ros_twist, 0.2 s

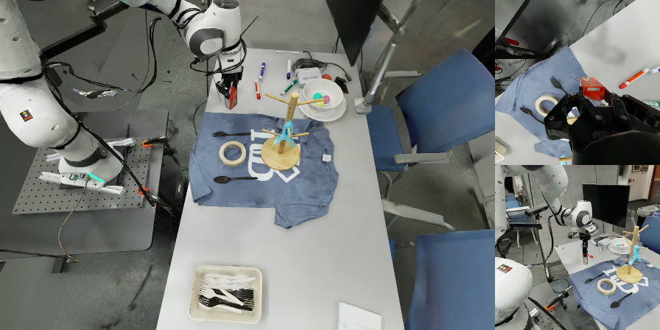R 492 278 143, -2 0 -100, 64 77 -1, 49. Camera 521 -421 856, 3 45 -89, 100 -6 0

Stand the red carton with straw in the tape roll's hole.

twist: {linear: {x: -0.004, y: -0.135, z: -0.005}, angular: {x: 0.01, y: 0.00, z: 0.15}}
gripper: {position: 0.049}
